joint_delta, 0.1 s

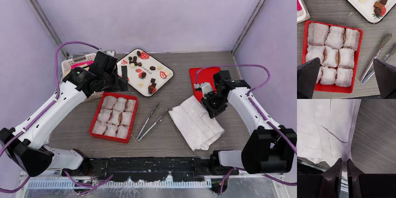R joints 1 78 57 -61 -5 -32, 223 -303 111, 15 9 -98, 56 -83 0, 9. L joints -33 80 82 -54 -15 -28, 305 144 247, 64 -10 -76, -3 -99 10, 89. Camera -113 -8 858, 50 1 -87, -1 -100 -2

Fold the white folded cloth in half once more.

R622437511434553630496
